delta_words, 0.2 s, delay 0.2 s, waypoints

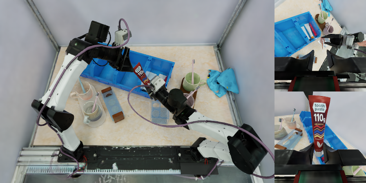R 35 743 458, -65 4 76, 73 -26 63, 33. L -54 629 479, 76 60 24, 54 -39 -74, 48. Camera 964, -2 87 49, 100 3 0

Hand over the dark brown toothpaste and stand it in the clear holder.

R left 1 up 7 tipaway 1 tipleft 1 close 12 L right 1 up 1 near 4 tipaway 0 open 1
